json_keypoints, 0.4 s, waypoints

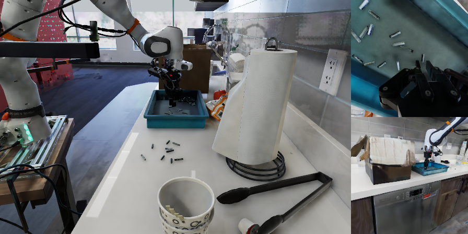R 621 5 25, -1 0 -100, -30 95 1, 21. Camera 383 -968 380, 23 89 -39, 97 -25 0
{"arm": {"points": [621.8, 4.2, 144.8, 626.6, -14.9, 24.7, 614.5, 24.1, 24.9]}}

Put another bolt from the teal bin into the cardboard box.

{"arm": {"points": [615.5, 3.7, 134.7, 620.4, -15.0, 14.6, 608.6, 23.3, 14.8]}}
